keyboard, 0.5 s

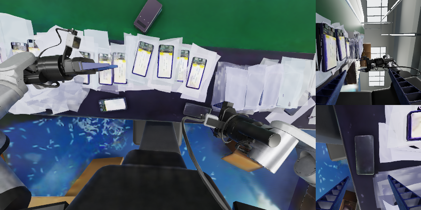R 240 596 -189, -26 97 -3, 23 9 97, 84. L -168 500 23, 99 0 11, 0 -100 0, 90. Camera 716, -1 97 -23, 100 1 0

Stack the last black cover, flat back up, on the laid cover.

R> d1
